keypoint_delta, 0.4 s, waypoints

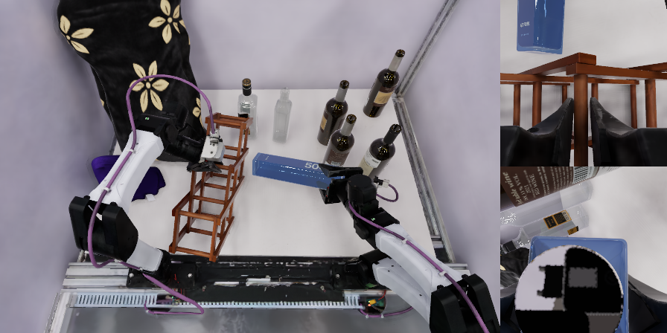R 202 833 440, -17 47 87, -3 88 -48, 60. L -107 744 423, 81 59 -7, -21 16 -96, 12. Camera 968, -2 87 49, 100 3 0

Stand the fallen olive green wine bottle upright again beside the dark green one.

R497521497486543475483469511 L500500500503498512497502488
